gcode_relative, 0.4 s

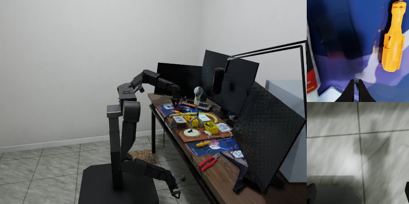R 421 -299 -398, 38 1 -92, 0 -100 -1, 99. L 567 295 45, 1 -1 -100, -64 -76 0, 5. Base. Camera 2 -1617 815, 17 92 -34, 98 -18 0

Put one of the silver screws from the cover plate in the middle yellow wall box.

T2 G91 G1 X2.0 Y-29.9 Z5.1 A0.2 B-0.1 C4.2 S0.5
